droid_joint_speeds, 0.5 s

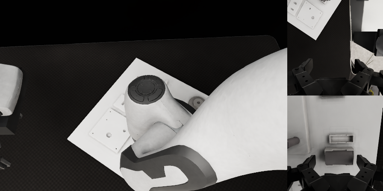R joints 11 18 18 -142 -17 158 124, 402 -7 44, 0 -1 -100, -82 58 -1, 85. L joints 0 -42 0 -153 -1 111 45, 327 246 322, 0 -1 -100, -100 0 0, 85. Camera 156 5 771, 50 -1 -87, -2 -100 0

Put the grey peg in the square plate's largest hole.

[-0.01, 0.00, 0.01, 0.00, 0.00, -0.01, 0.00, 0.00, 0.00, 0.00, 0.00, 0.00, 0.00, 0.00, 0.00, 0.00]
